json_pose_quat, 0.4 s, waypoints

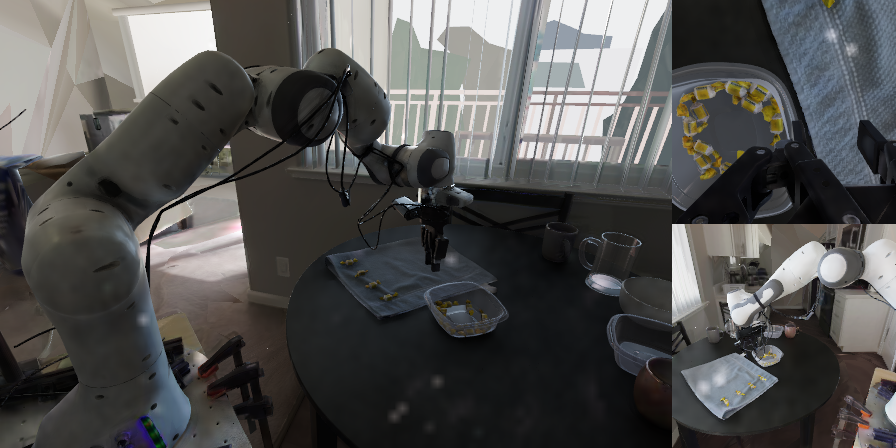R 717 35 102, -7 -13 -99, 48 86 -15, 44. Camera 35 -514 601, 51 75 -41, 82 -57 -1
{"arm": {"position": [0.717, 0.035, 0.102], "rotation": [0.019, -0.250, -0.965, 0.074], "gripper": 0.044}}

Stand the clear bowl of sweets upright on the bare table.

{"arm": {"position": [0.738, -0.004, 0.096], "rotation": [0.028, -0.178, -0.975, 0.129]}}
